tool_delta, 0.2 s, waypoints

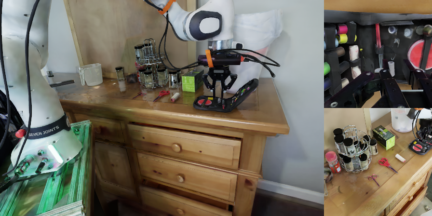R 205 294 669, 0 100 -1, -92 1 39, 27. Camera 335, -4 44 90, 100 10 0

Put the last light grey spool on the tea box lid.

R494499505499499500499
